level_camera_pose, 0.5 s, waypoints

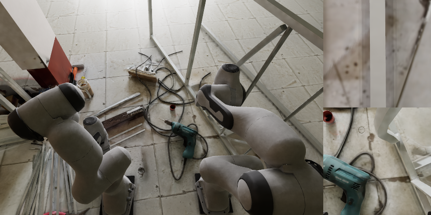R 272 814 519, -2 100 -3, 100 2 3, 78. L -333 1107 412, 7 99 -13, 48 -15 -86, 11. Camera 1127, 1 84 54, 100 -1 0
R568703380498600497600502503078 L417777353507599487548485414011

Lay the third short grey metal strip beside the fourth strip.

L417778353507599486548485414025
